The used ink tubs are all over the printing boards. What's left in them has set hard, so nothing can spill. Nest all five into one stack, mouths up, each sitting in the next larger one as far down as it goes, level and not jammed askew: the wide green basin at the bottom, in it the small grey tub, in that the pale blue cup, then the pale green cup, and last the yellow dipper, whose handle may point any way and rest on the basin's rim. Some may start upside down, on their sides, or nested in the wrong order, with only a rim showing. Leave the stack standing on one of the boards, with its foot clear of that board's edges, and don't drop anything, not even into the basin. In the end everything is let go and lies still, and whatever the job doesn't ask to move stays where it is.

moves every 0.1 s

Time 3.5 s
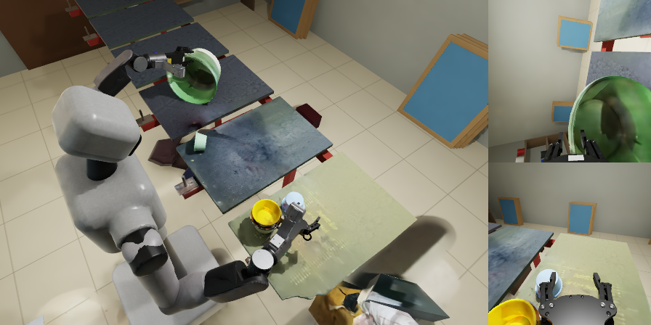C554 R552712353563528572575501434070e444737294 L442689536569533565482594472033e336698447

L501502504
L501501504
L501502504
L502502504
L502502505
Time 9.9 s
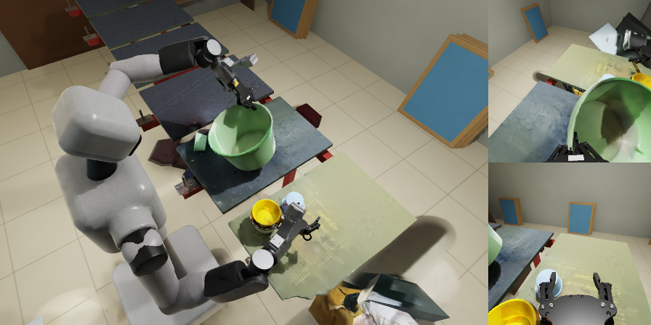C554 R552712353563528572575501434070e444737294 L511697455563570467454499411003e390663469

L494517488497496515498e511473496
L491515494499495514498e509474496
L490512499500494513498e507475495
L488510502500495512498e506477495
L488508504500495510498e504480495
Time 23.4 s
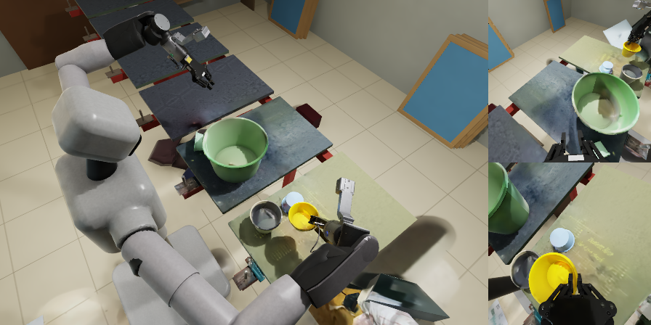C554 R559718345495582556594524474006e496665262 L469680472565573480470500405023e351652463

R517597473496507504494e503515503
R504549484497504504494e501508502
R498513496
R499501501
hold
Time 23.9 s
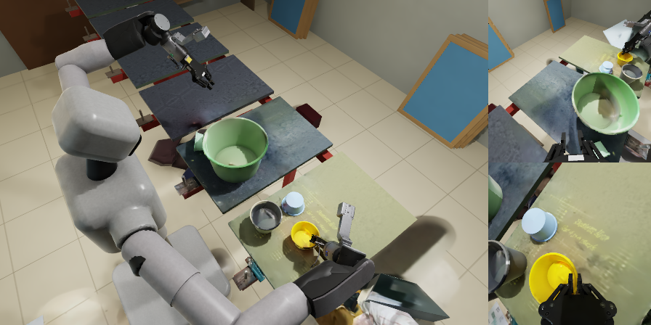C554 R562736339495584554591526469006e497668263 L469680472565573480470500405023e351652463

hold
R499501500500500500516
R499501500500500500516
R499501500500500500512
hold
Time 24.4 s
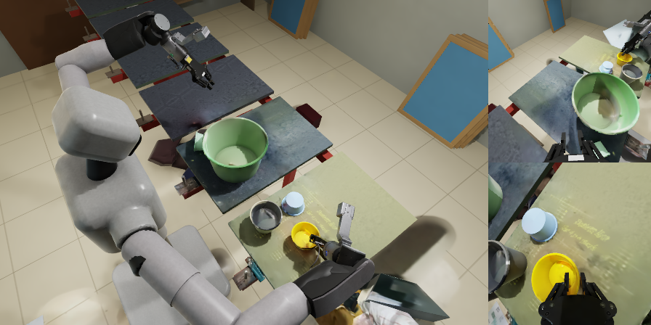C554 R561736340495584554591526469021e497668263 L469680472565573480470500405023e351652463

hold
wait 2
R500494499
R500488498
R497479499500498499500
R494473501499496499500
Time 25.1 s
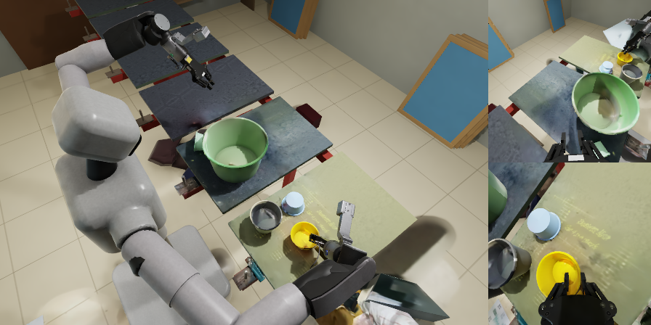C554 R560731339493584553592526470021e496667262 L469680472565573480470500405023e351652463

R486472508498493499500
R479474514498491498500
R473482519498490498500
R472489520498491498500
R480495515498494499500
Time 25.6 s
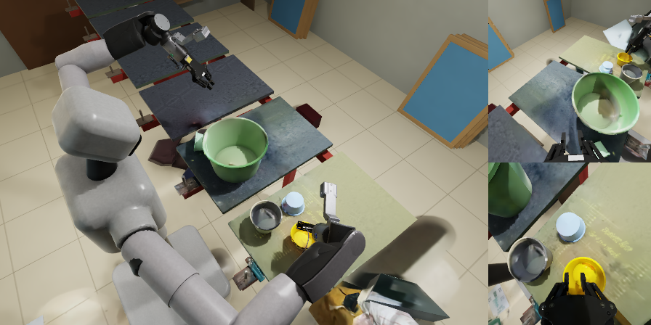C554 R548723346487587548596524483021e496665262 L469680472565573480470500405023e351652463

R481499514498494499500
R478501516498492499500
R479501515498493499500
R484502512498494499500e503492504
R486503511498494499500e503492505
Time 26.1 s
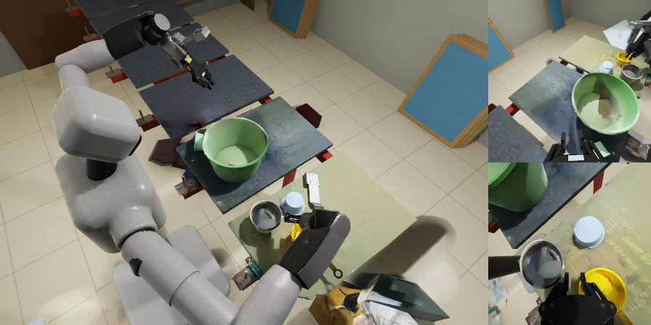C554 R538724352483588544597522493021e497664263 L469680472565573480470500405023e351652463

R488501509498495499500
R490501507499496499500
R494502504
R495502504
R494502504
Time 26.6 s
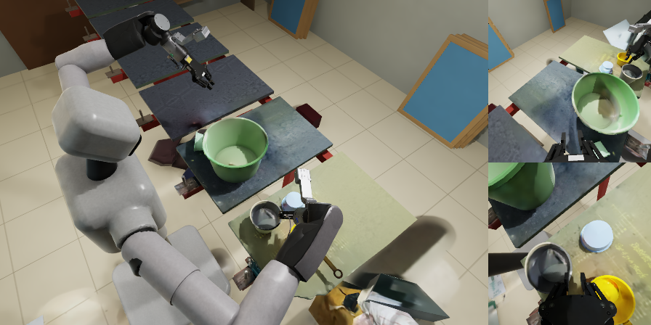C554 R534725355482589542598521497021e498663264 L469680472565573480470500405023e351652463

R493503504
R494503504
R494502503e500494501
R496502502e500493501
hold
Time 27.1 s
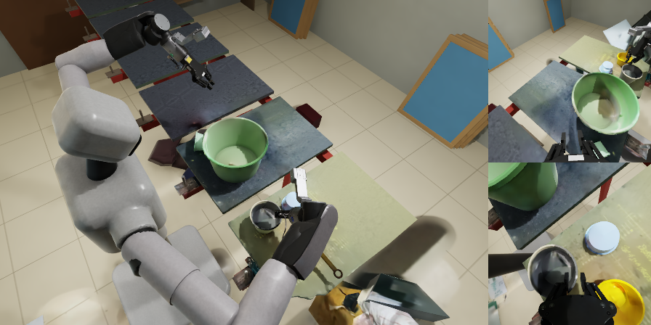C554 R532726357482589542598521497021e498662264 L469680472565573480470500405023e351652463

hold
hold
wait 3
R499507503e502501502
R498522507e504504505
R495527507e505506506
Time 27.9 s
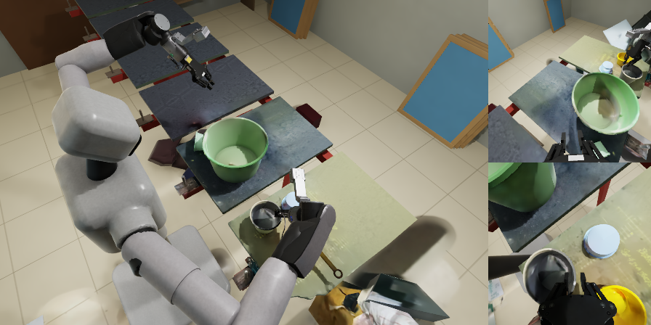C554 R532731359483589542598520497021e498662265 L469680472565573480470500405023e351652463

R495517502e503504504
R498506500
hold
hold
hold
R500501499500500500479
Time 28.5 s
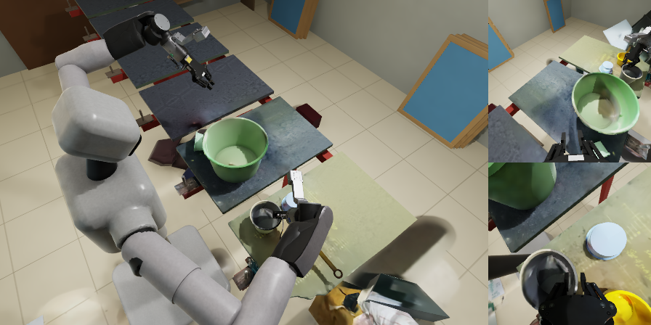C554 R531733359482589542598521498015e499663266 L469680472565573480470500405023e351652463

R500500500500500500479
R500500500500500500490
R500500499499500500494
R500500499499500500494
R500500500500500500494
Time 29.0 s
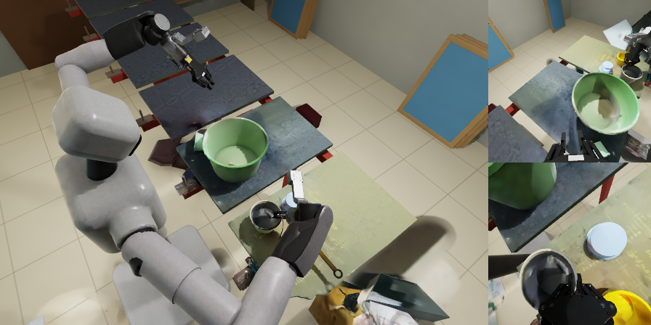C554 R531733359482589541598521498006e499663266 L469680472565573480470500405023e351652463

R500489501
R500478502
R499461510502500499494
R497450517504501499494
R494445526505501498494
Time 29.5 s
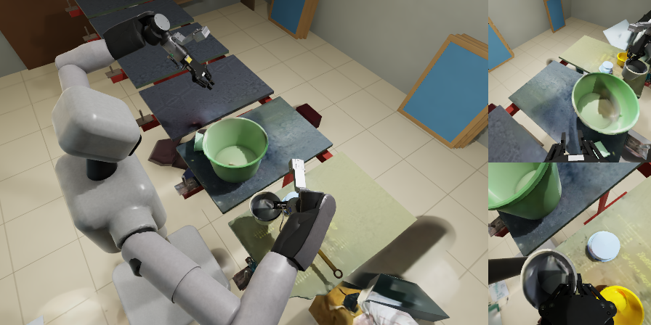C554 R530718363482588543598522496006e500659267 L469680472565573480470500405023e351652463

R493445530505501498494
R490448536505501498494
R491451538505501498494
R489454540505500499494e508477523
R489455542505501499494e505466525
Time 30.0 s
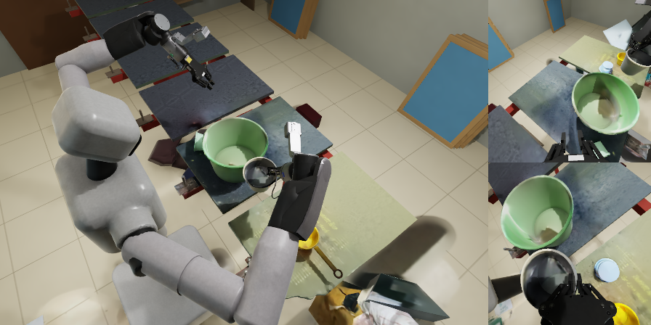C554 R524694382484584551598522495006e503652276 L469680472565573480470500405023e351652463

R491457542504502497494
R490458543503502497494
R490468535503501498494
R494477526504501498494
R497488513
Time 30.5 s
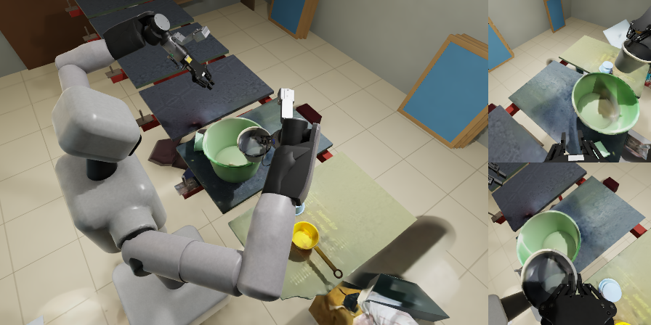C554 R520679399488581557598519493006e504641287 L469680472565573480470500405023e351652463

R498495505e497490502
R500498501e496491500
R500497500
R500497501
R499498501
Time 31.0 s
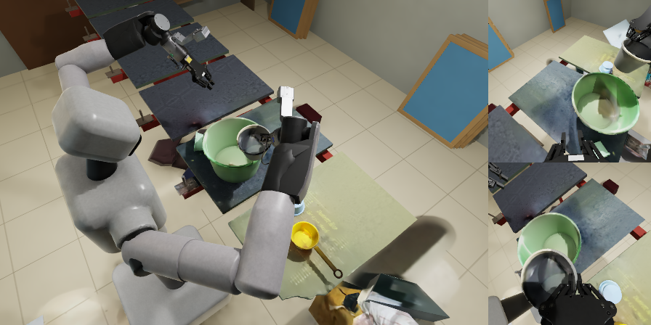C554 R520678400488581557598519493006e504638288 L469680472565573480470500405023e351652463

hold
hold
R497503505499499500494e500497505
R490514519498498501494e502493519
R481529535495496502494e503488537
R475544545493495502494e502486552
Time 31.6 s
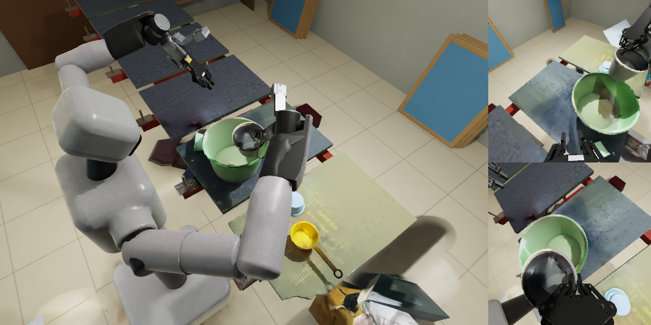C554 R514685410484583554598521496006e504635297 L469680472565573480470500405023e351652463

R473554549492497502494e498487560
R474558544491498500494e494489562
R478554537492499498494e490493557
R483544528493500498494e489496546
R491528516496500498494e492499529
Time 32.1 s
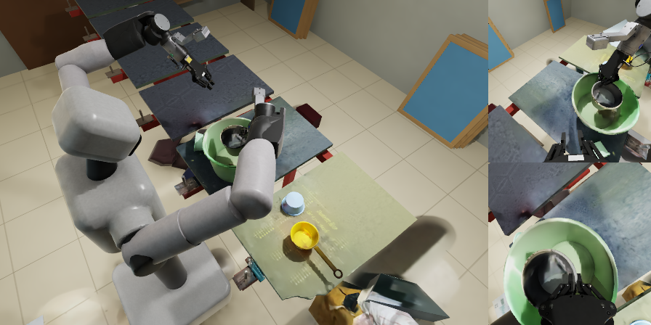C554 R503709430484588544598520496006e501631323 L469680472565573480470500405023e351652463

R498512506e497500511
R501503500
hold
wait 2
R502522499e504509503
R501560497e511524507
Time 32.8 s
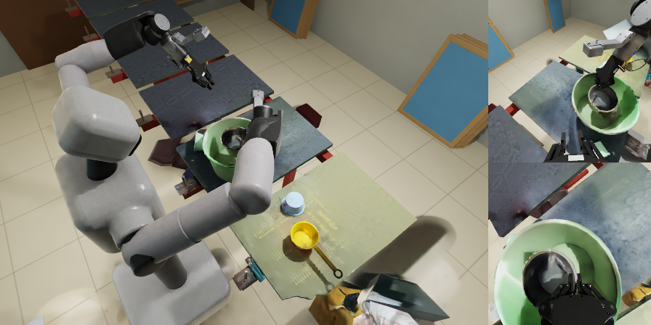C554 R504716431485588545598519495006e501632326 L469680472565573480470500405023e351652463

R497572491e512529508
R494543490497500502494e507518504
R497511497
hold
hold
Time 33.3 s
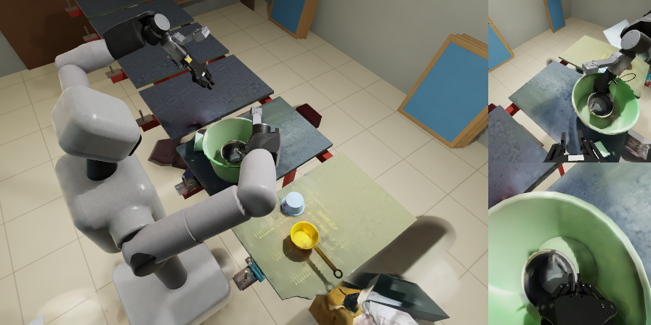C554 R503731429484589543598520495006e503639328 L469680472565573480470500405023e351652463

hold
hold
R500500500500500500518
R500500500500500500518
R500500500500500500514
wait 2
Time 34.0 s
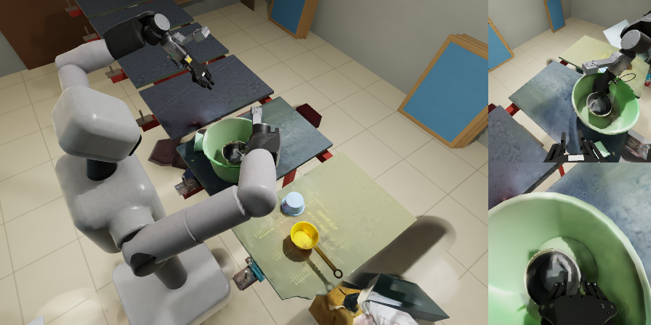C554 R503731429484589543598520495023e503638327 L469680472565573480470500405023e351652463

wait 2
R501491498
R502482496
R505468491501500498500
R508460485502501496500
R512456478502501495500
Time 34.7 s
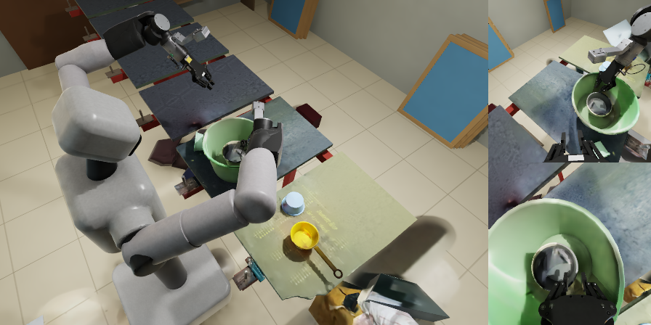C554 R505719424487589544598517494023e502632320 L469680472565573480470500405023e351652463

R513457473502501495500
R516460471502501495540e496487460
R517463468502501495540e495490459
R516464467503501495533
R517466465502501495515
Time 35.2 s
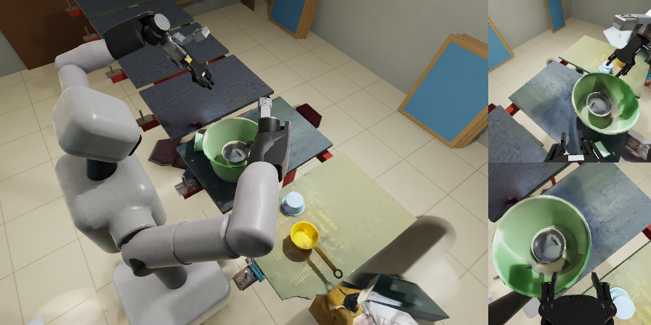C554 R513700407496589546599508493066e499626300 L469680472565573480470500405023e351652463

R518468464502502495505
R519469464502502495500
R515476471502501495500
R511482479502501495500
R504491488
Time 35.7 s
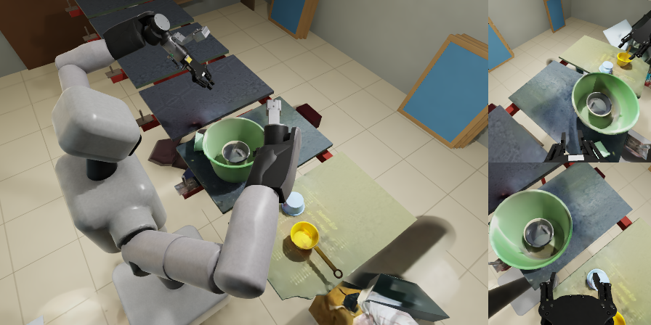C554 R521689393504587548600500491069e496626285 L469680472565573480470500405023e351652463

R501496496
hold
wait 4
R508507501501501501500e503503501
R528528499e509510505
R549557492e516520508
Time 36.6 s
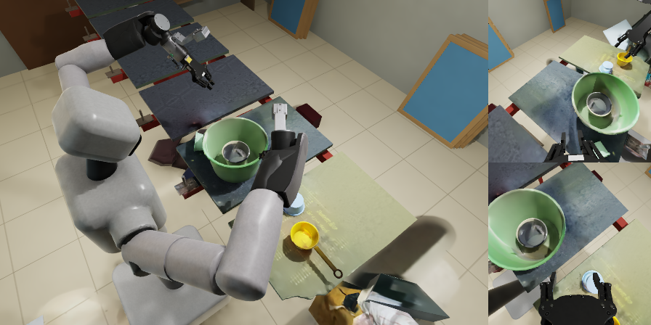C554 R529695393505586550600499491069e497629285 L469680472565573480470500405023e351652463

R556582479497500502500e520528510
R549594465494497502500e519531509
R534588458492495502500e515528506
R517561466494497502500e509519504
R506526485497499502500e504508502
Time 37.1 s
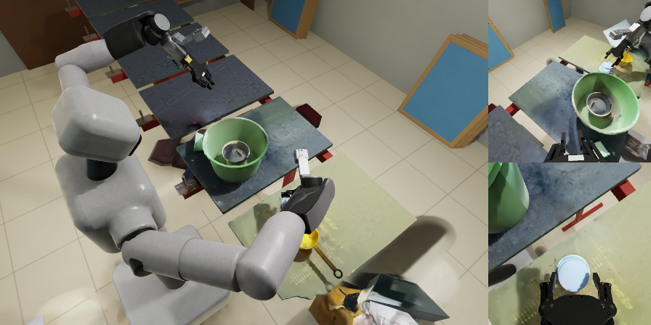C554 R547731378501590543600500498069e504640288 L469680472565573480470500405023e351652463

R501506497
hold
hold
hold
R500503501
R500506501
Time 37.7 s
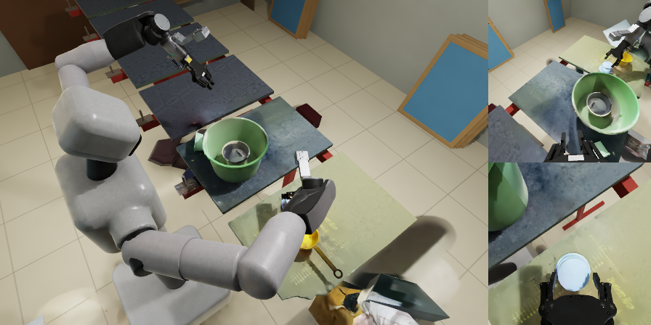C554 R547732378500591542600501498069e505641288 L469680472565573480470500405023e351652463

R500508500e503514494
R500507500e504518491
R498508501
R499508501
R500506500
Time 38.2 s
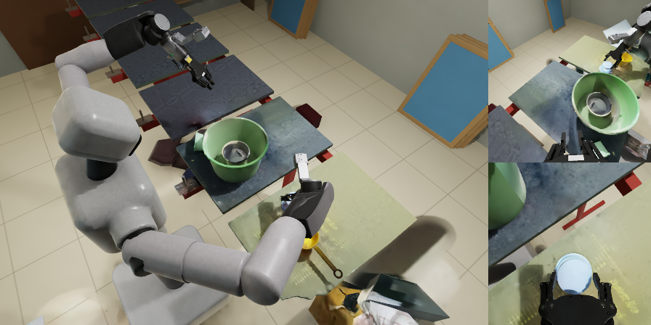C554 R547736378500591542600501498069e506646287 L469680472565573480470500405023e351652463

R500505500e502514493
R500506500e502516493
R498509500
R499507499
R500502500
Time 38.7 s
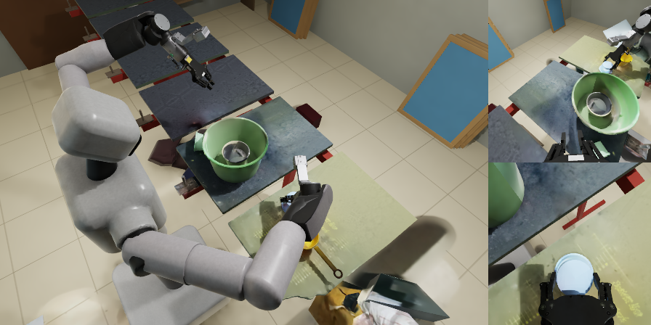C554 R547738378500591542600501498069e507650286 L469680472565573480470500405023e351652463

hold
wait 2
R501500500501500500493
R501500500500500500493
R500500500500501500486
R500500500500500500493
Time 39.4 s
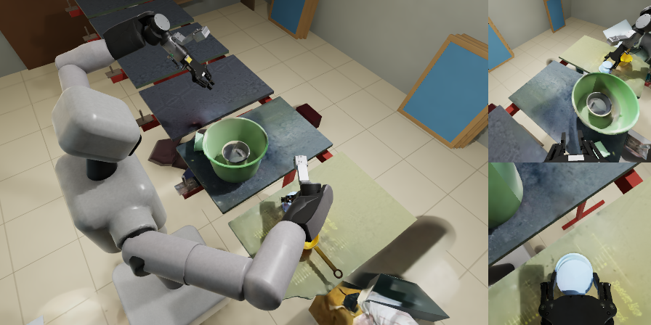C554 R547738378501591542600501498067e507650286 L469680472565573480470500405023e351652463

R499500500500500500493
R500500500500500500493
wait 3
R500492500
R500484500
R500469503508498500490
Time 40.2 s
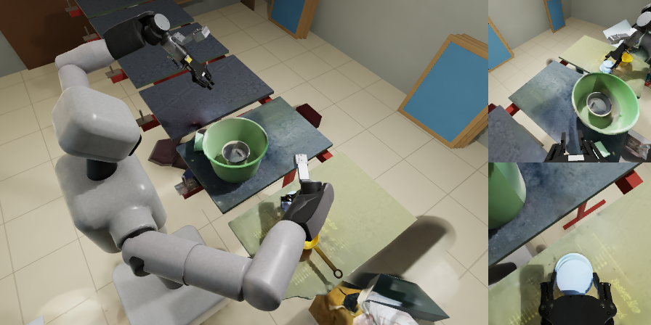C554 R547734378499590544600502499067e506650284 L469680472565573480470500405023e351652463

R498460505516497502490
R498455505518497503490
R496454506518496503490
R493453509518496503490
R492454510518497503490
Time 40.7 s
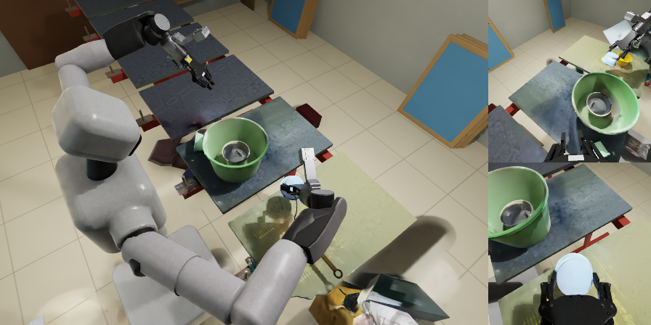C554 R543713381490572569599507507067e502651273 L469680472565573480470500405023e351652463

R489455512518496503490
R487457512518496503490
R486458513518496503490
R484460514518496504490
R482463515517496504490
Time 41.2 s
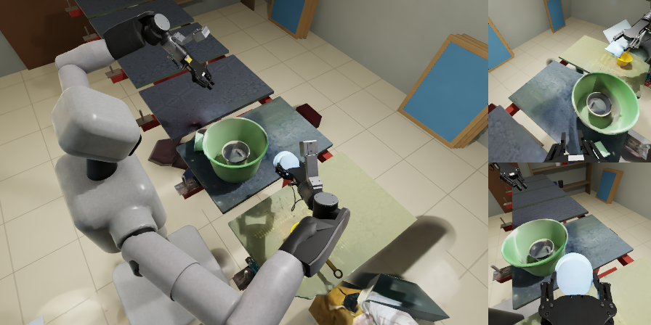C554 R536691388480545587598510517067e499654268 L469680472565573480470500405023e351652463

R481465515517496504490
R481467516517496504490
R481470516517496503490
R481472515517496503490
R481474515517495504490
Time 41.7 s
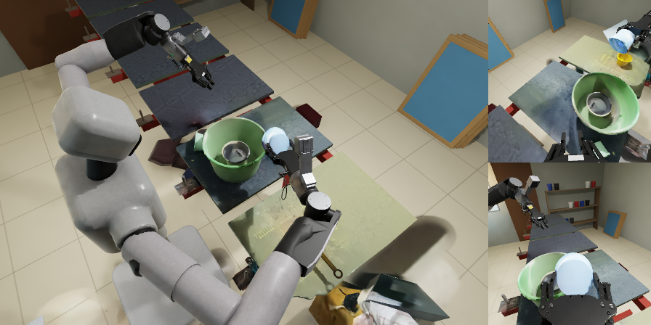C554 R526674396472513595596508528067e500657268 L469680472565573480470500405023e351652463

R481476515517495504490
R480479516517495504490
R481481515516495504490
R482482515516495504490
R482483514517495504490
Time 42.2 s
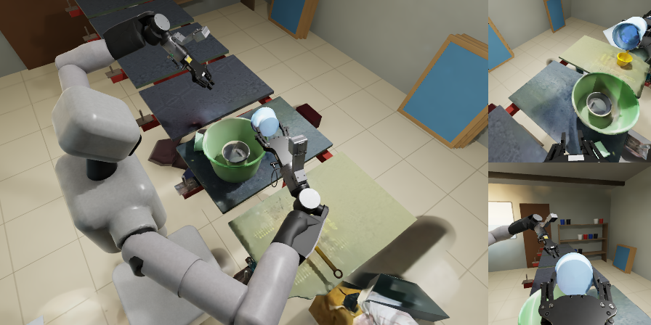C554 R517662404464481591593504537067e504660274 L469680472565573480470500405023e351652463

R483485513517495504490
R486487512516496504490
R486488512516496504490
R492494508509497503490
R497500504
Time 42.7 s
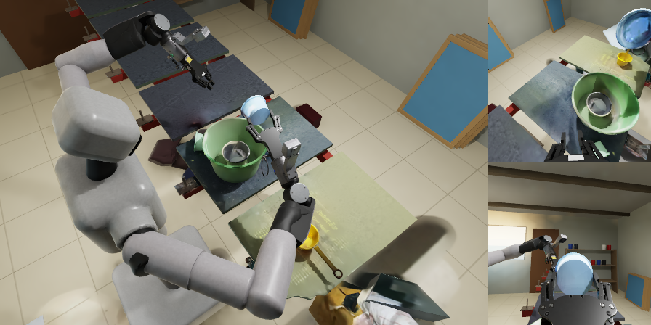C554 R511656408460458582590500544067e508664283 L469680472565573480470500405023e351652463

R501499500
R501498500
hold
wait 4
L502500498e501500500
L506500493499503498500e503499501
